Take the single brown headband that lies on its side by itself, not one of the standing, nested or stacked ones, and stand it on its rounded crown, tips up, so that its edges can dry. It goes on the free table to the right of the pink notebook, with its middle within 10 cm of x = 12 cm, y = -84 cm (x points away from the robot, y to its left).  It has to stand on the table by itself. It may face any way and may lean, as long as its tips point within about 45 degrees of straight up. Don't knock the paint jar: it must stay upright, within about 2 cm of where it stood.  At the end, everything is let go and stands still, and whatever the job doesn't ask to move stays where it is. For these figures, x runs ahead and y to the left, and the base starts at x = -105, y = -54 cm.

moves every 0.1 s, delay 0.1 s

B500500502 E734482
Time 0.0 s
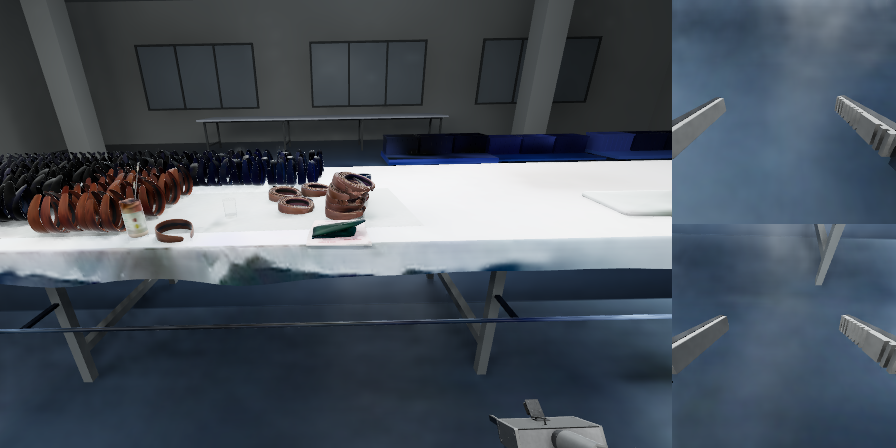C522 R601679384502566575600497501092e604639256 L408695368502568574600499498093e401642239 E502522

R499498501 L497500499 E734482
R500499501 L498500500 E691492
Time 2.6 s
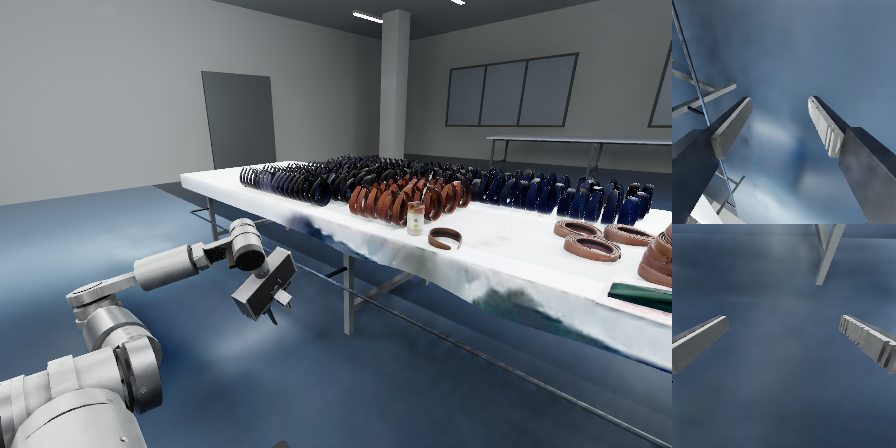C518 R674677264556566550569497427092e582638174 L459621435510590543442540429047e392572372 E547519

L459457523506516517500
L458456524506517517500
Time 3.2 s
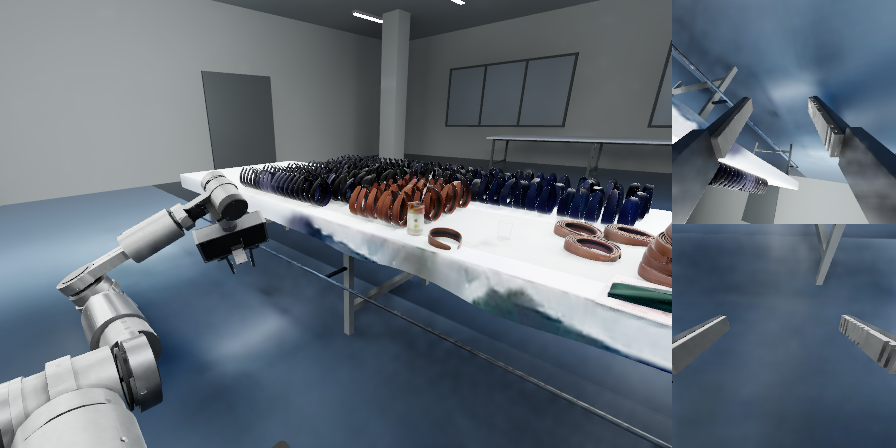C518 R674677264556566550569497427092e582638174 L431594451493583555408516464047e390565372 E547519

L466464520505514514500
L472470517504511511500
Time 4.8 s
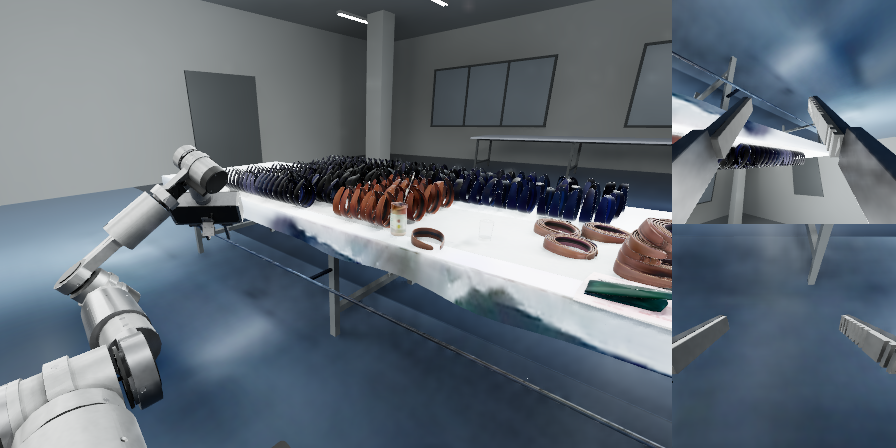C519 R679681268556566550568497427092e587641179 L421580465488576564401496486047e396566376 E547519

B519498481
B518498481
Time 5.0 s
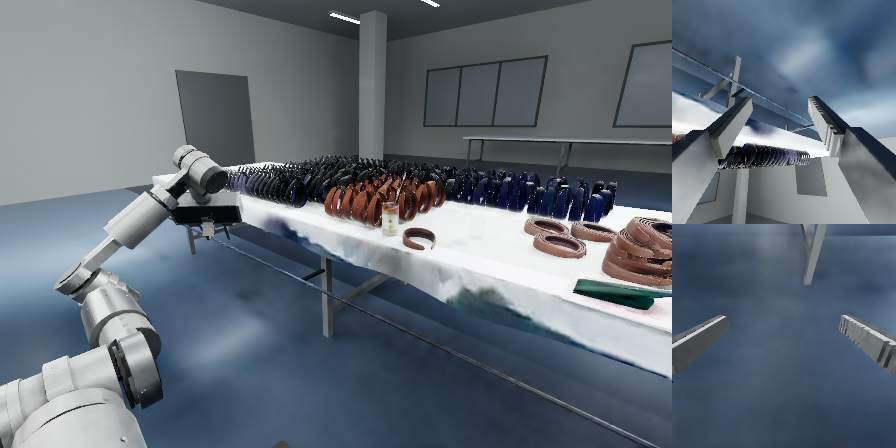C518 R677678267556566550569497427092e586638177 L419577463488576564401496486047e394563375 E547519

B518498481
B518498481
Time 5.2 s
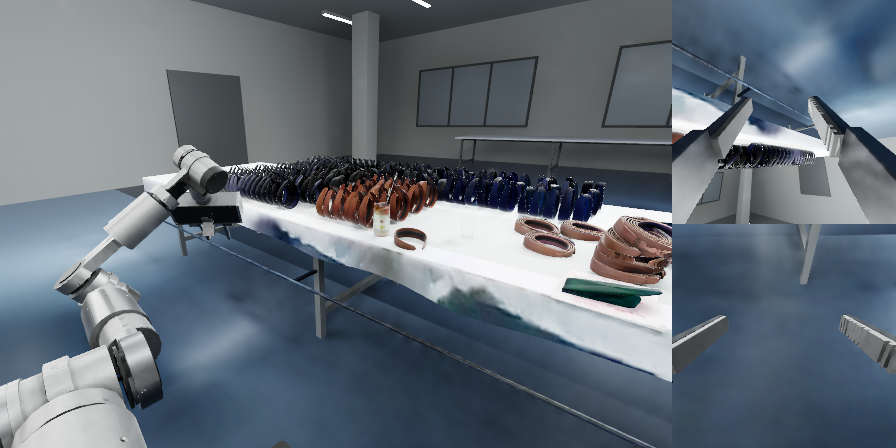C518 R673675266556566550568497427092e581636177 L415575464488576564401496486047e390560375 E547519

B518498481
B519498481
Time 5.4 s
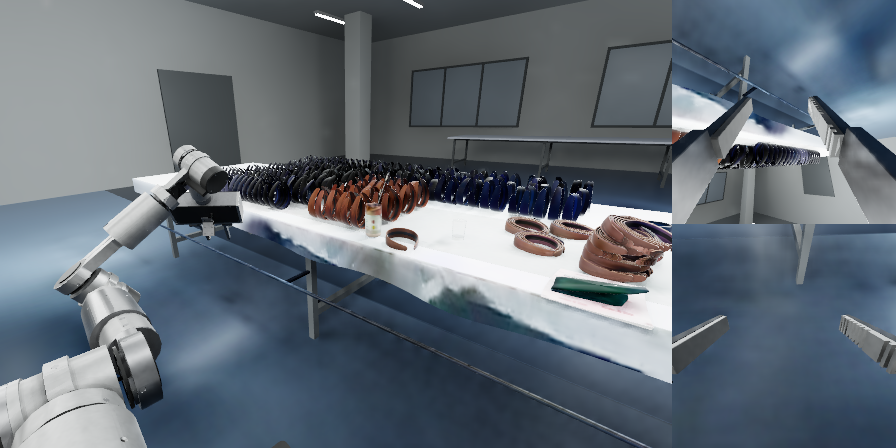C518 R676676261556566550568497427092e584636172 L419576459488576564401496486047e393561371 E547519

B519498481
B519498481
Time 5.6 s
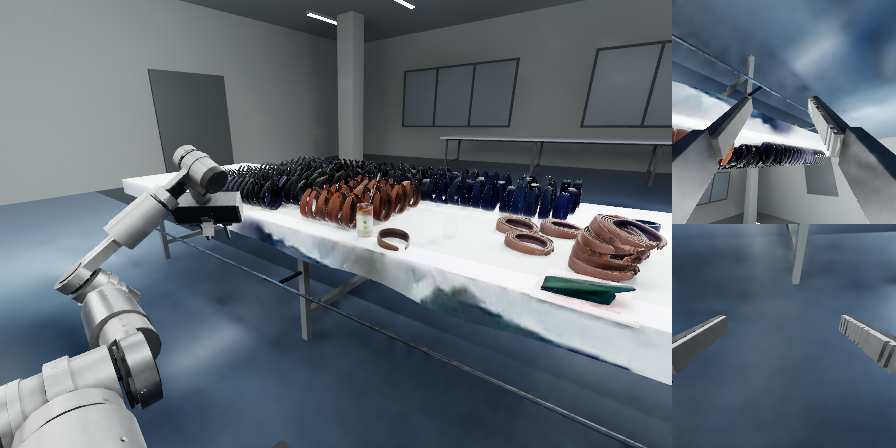C519 R675680264556566550569497427092e584640174 L417579460488576564401496486047e392565372 E547519

B519498481
B518498481
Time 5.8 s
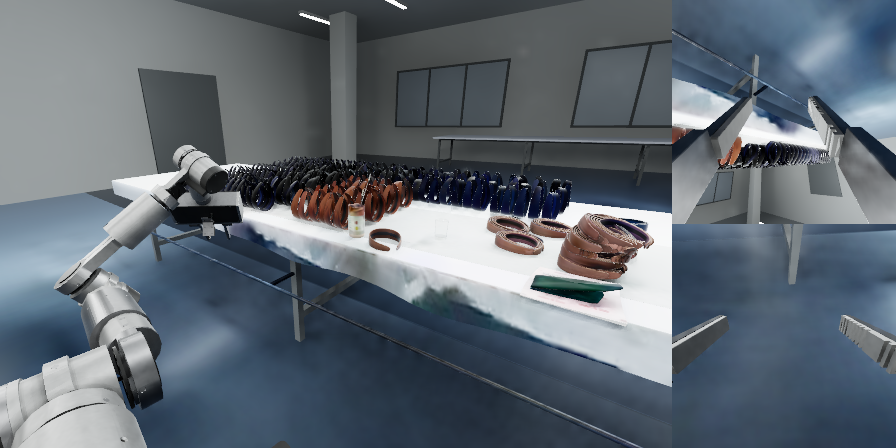C518 R677677264556566550569497427092e585637174 L419576460488576564401496486047e393562372 E547519

B518498481
B518498481
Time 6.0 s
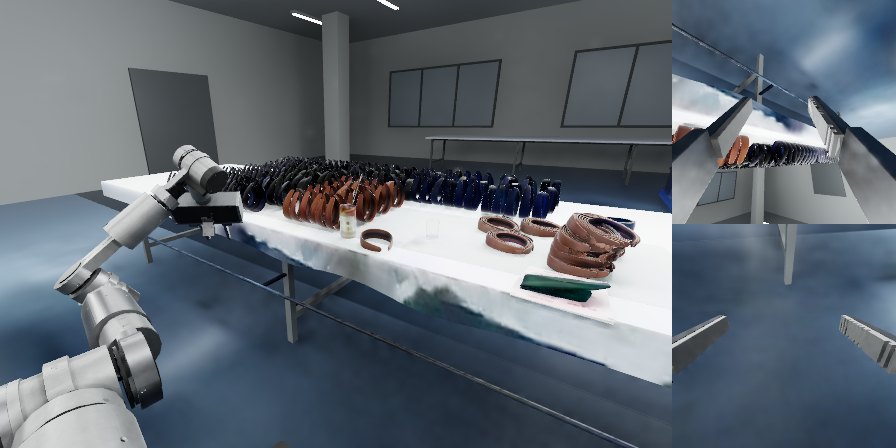C518 R677679263556566550568497427092e585639174 L420579461488576564401496486047e394564373 E547519

B519498481
B519498481
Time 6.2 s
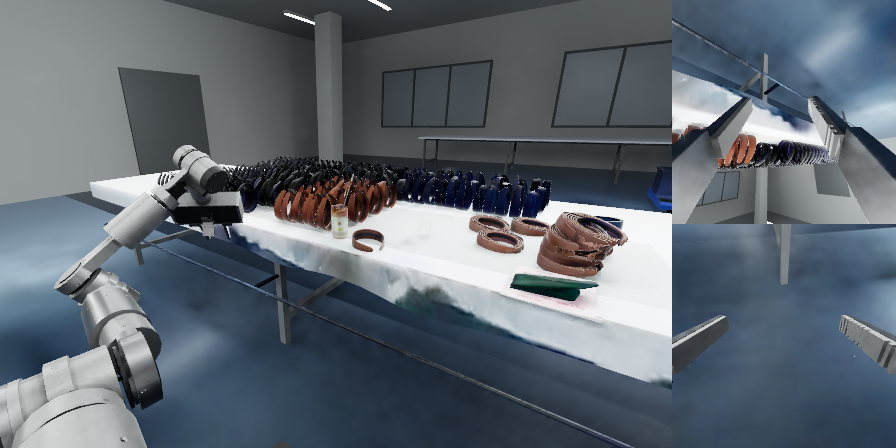C518 R676679265556566550568497427092e584640176 L419579462488576564401496486047e393564374 E547519

B519498481
B519498481
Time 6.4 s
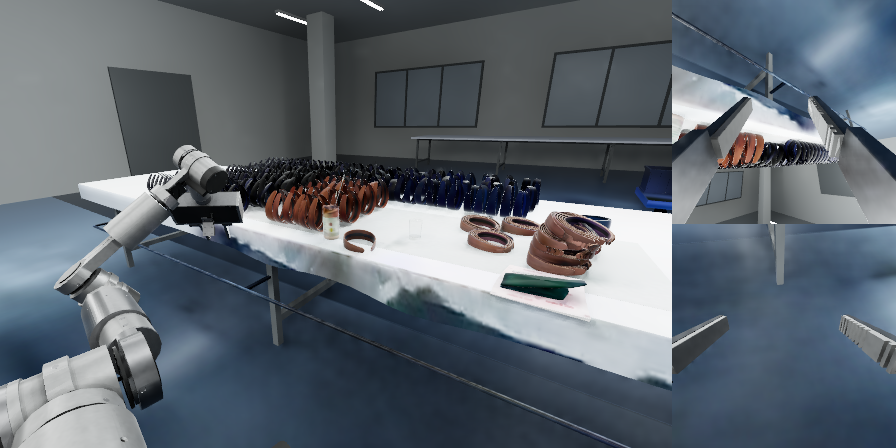C517 R677677268556566551569497428092e586638177 L417577461487576564401496485047e392563372 E547519

B518498481
B518498481
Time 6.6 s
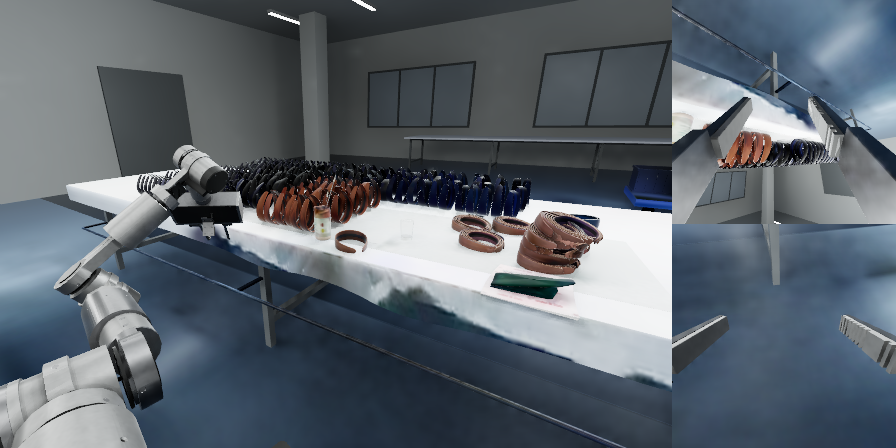C519 R670680261556566550568497427092e578641171 L413580459488576564401496486047e387566371 E547519

B518498481
B519498481
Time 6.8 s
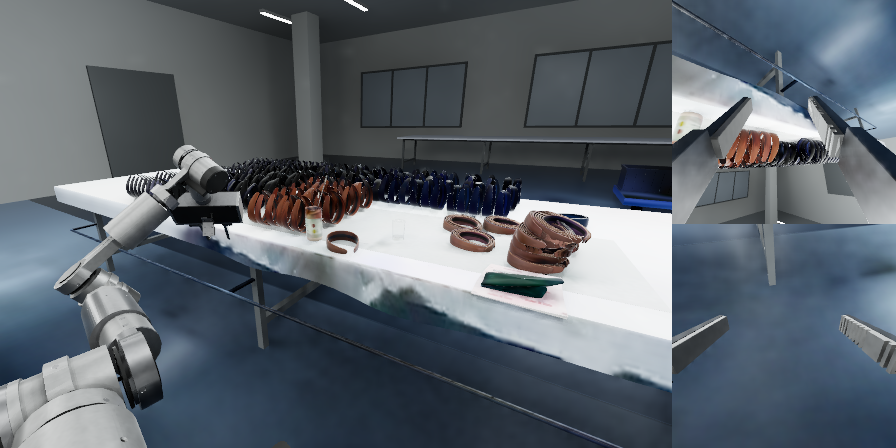C518 R681680266556566550568497427092e589641177 L423580463488576564401496486047e397565374 E547519

B519498481
B519498481
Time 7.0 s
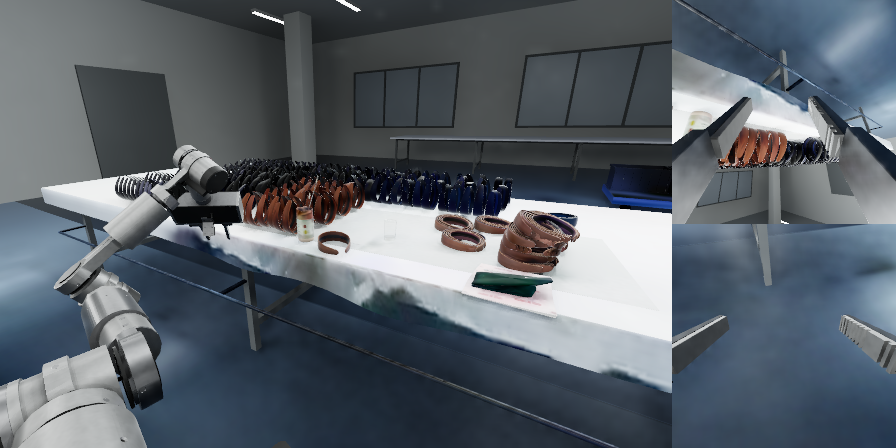C518 R681680266556566550569497427092e589641177 L423580463488576564401496486047e397565374 E547519

B519498481
B519499481
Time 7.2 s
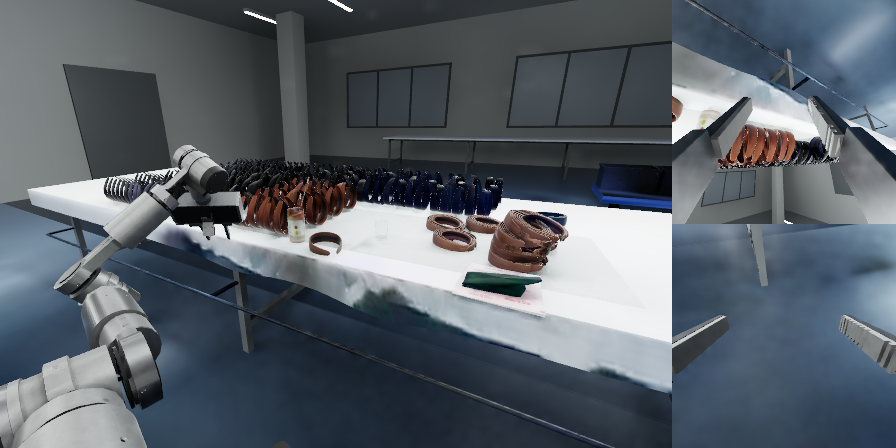C518 R677681266556566550569497427092e586642176 L419581461488576564401496485047e394567373 E547519

B519499481
B519499481
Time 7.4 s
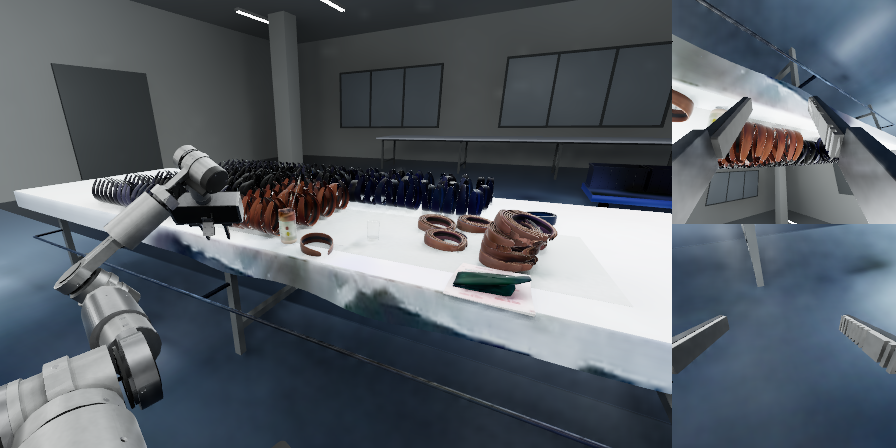C518 R673679263557566549567497426092e580640174 L418579463489576564401496487047e391565375 E547519

B519498481
B518498481
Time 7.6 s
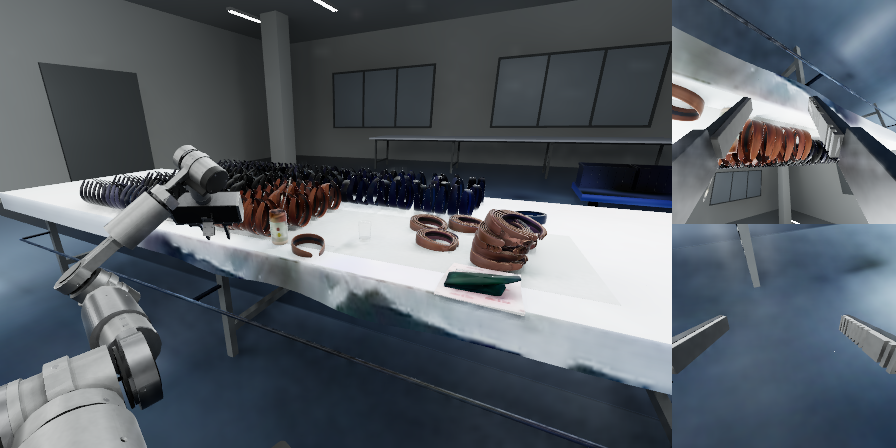C518 R675678265556566550568497427092e583638175 L418577462488576564401496486047e392563373 E547519

B518498481
B518498481
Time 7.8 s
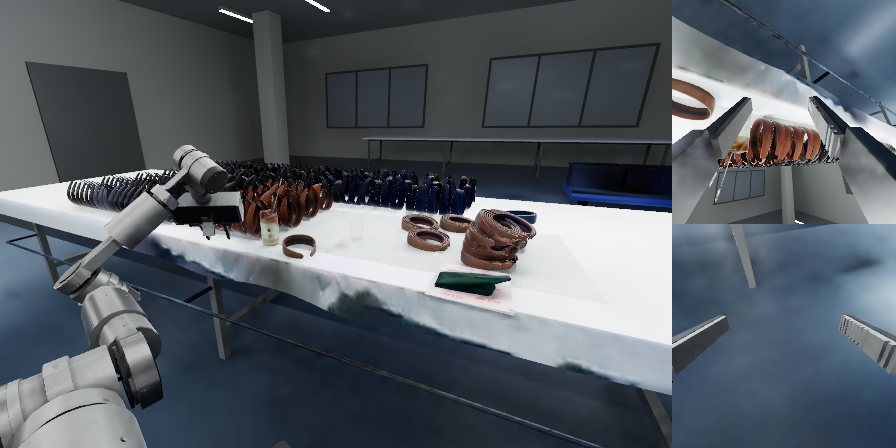C517 R675678265556566550568497427092e583638175 L418578462488576564401496486047e392563374 E547519

B519498481
B519498481
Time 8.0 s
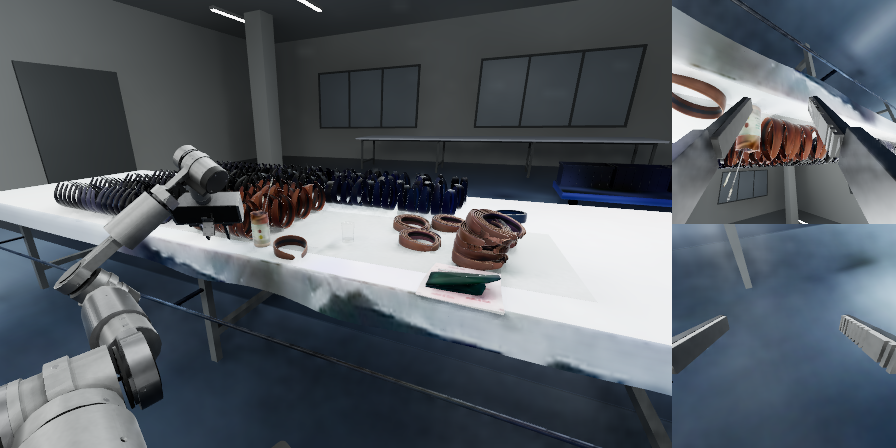C519 R675680270555566551570497429092e586640178 L413579461486576563401496484047e390565372 E547519

B519498481
B519498481
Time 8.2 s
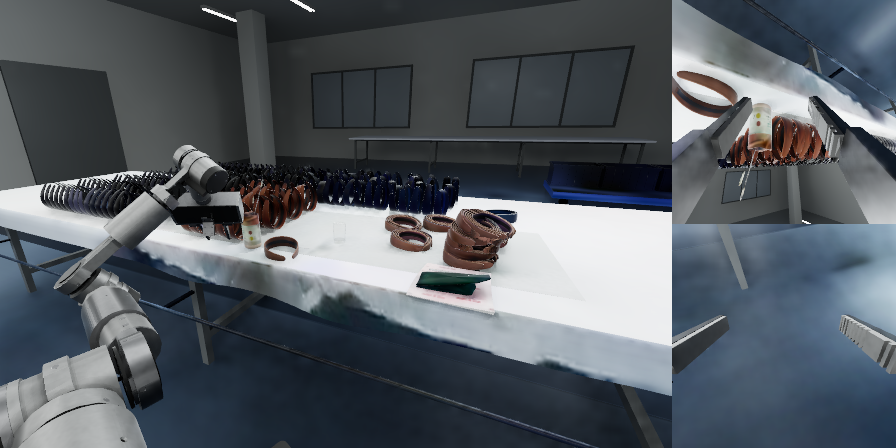C518 R674678264556566550568497427092e583638175 L417577461488576564401496486047e392563373 E547519

B519499481
B518499481
